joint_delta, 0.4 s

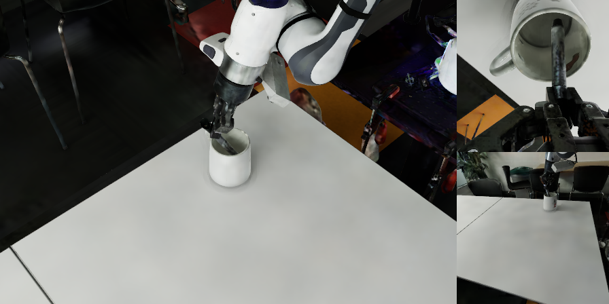R joints -13 29 -10 -121 -1 165 20, 594 -255 150, 21 -17 -96, 66 75 1, 17. Camera 1177 410 1078, -45 -49 -75, -73 68 0

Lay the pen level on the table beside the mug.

R515420485559501308537484
